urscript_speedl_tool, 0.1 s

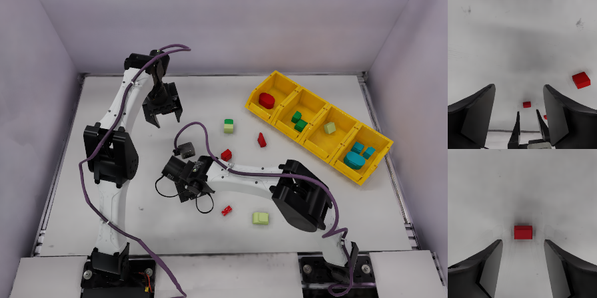R -82 914 386, -16 88 44, 93 -1 36, 50. L -173 818 586, 4 98 18, 95 -10 29, 60. Camera 952, 1 86 51, 100 -1 0

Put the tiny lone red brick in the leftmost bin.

speedl(in_tool([-0.017, 0.000, 0.045, -0.04, 0.02, 0.01]), a=5) # right
rq_move(120) # right
speedl(in_tool([0.000, 0.000, 0.000, 0.00, 0.00, 0.00]), a=5) # left
rq_move(94) # left
